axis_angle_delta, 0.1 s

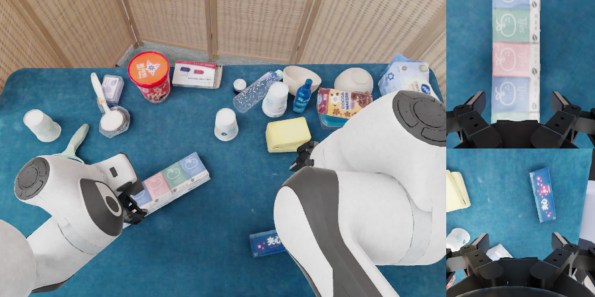R 394 -114 258, -1 17 -99, -100 -7 0, 85. L 381 251 77, 15 -20 -97, -79 -61 1, 85. Camera 236 9 848, 36 4 -93, 11 -99 0

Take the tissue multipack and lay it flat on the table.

right position: 0.0 0.0 0.0; rotation: 0.79 0.17 -0.58 0.2
left position: 0.6 0.1 -0.7; rotation: 0.67 -0.74 -0.06 0.6; gripper: 8.5
